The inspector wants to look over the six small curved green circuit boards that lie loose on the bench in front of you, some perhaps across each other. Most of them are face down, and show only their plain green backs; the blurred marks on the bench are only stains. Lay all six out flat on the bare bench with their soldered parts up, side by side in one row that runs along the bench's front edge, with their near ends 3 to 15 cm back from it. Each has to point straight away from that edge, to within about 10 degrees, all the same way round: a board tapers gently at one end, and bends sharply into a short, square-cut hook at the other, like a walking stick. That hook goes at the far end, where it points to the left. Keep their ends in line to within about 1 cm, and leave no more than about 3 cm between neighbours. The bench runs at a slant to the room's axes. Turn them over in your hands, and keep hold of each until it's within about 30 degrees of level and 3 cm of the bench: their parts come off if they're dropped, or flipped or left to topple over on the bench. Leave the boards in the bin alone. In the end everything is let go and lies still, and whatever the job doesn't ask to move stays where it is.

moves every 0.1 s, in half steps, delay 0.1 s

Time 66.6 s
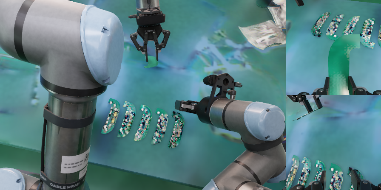C563 R537687337460577550591541509047 L515693381515572432402505483032

R490382541603460560500 L519422437356408506490
R485368551610456564500 L519422437356408506490
R473372564595462555500 L520420429360410506490
R464380574583468546500 L520418421364412505490
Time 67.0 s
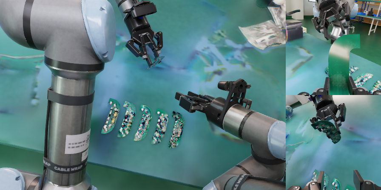C563 R535676342440550563579552534051 L516684371545524414415482451032

R467410562564476533500 L519420415394432504490
R474444545541486518500 L517424409422450504490
R483472527523492509500 L514438425454470503490
R491488515510496503500 L509454441474484501490
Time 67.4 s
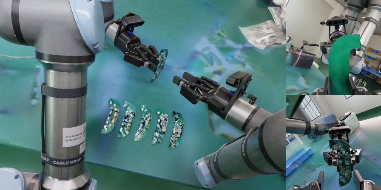C563 R531664350428521566566551556051 L519675361569486429432455442032

R496494506 L506470464488492501490
R498498502 L503482480494496500490
L501488490
L502492496
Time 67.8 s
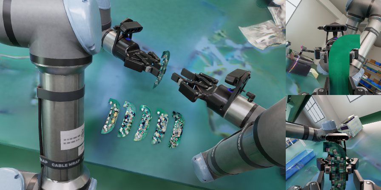C563 R530663351427518565564550558051 L520671355573481434435450443032

L500494498
L500494500
L500496500
hold
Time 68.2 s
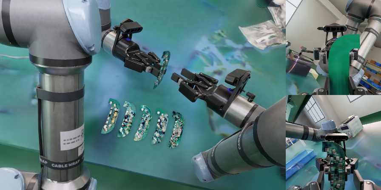C563 R530663351426518565564549559051 L520670355573481434435449443032

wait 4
R496500504
R492502508
R477504521
R464508532
R456510540
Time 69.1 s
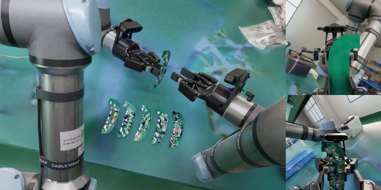C563 R529663352427518566564549559051 L520670355573481434435449443032

R452510543498502500500
R456510538498502500494
R462508534498502500494
R471506524498500500491
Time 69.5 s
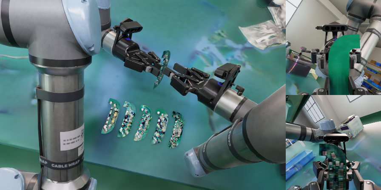C563 R524664357427518566565550558051 L520670355573481434435449443032

R479504517500500500491
R487502511500500500490
R492502506500500500491
R496500504500500500476
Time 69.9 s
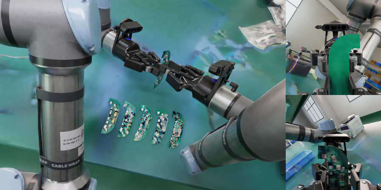C563 R521665359427518566565550558042 L520670355573481434435449443032

R498500502500500500476
R498500502500500500482
R498500502500500500483
R498500502500500500485
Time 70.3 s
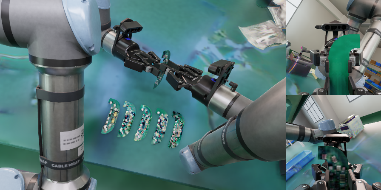C563 R521665360427518566565550558033 L520670355573481434435449443032

R498500500500500500485
R500500500500500500485 L500500500500500500518
L500500500500500500518
R510498491 L490502507500500500518
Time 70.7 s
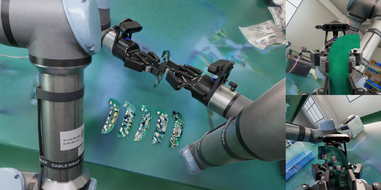C563 R521665360427518566565550558033 L520670355573481434435449443033

R517498485 L481504513500500500518
R549514451492502494490 L439514519499492516514
R582528421483506491490 L399522526500482530500
R597552405461516476490 L383526518497464562500
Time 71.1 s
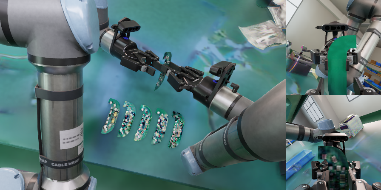C563 R523666358427519566565550557033 L517671357574482435437448442050

R604574396438526463490 L376528509497448586500
R595584405423532454490 L386528500496438606500
R583590411415536449490 L398526496494430616500
R576594418409538443490 L405524491495424624500
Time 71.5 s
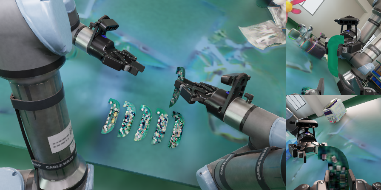C563 R534673347437542565576552540033 L503674358585507448466433435050

R570596422405538441490 L409524489495418630500
R572606420392544434490 L407524487496412640500
R573614416382548426490 L401524485496406648500
R579636410373552421490 L391524482497400658500
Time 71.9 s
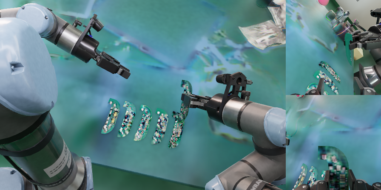C563 R540683340456572553588545513033 L494677356584544467512427433050

R585656401367554417490 L381522481497392668500
R579660408386546426490 L366520473500388674500
R569660416407538439490 L350518470504384678500
R553626435435526455490 L342512467509396658500
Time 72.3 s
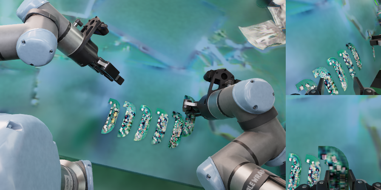C563 R547699333484596521597520483033 L485681352558579482561443445050

R534590458463516474490 L336506463511410636500
R519554477481508487490 L358498472516430601500
R509530489492504494490 L389494478516452567500
R504514496 L431492486512472535500
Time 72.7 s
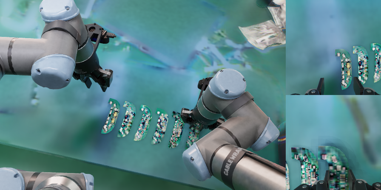C563 R552711326499600501596501473033 L469684348511599495595488471050

R502506498 L464496492507486518500
L482498495502494508500
L492500496
hold
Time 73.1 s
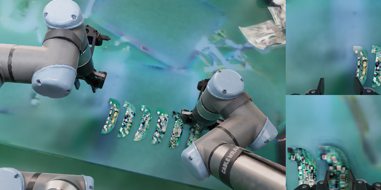C563 R552713326500600500596500472033 L462683347500600500598500479050

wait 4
R500504500
R500506500
R502512500
R502516500
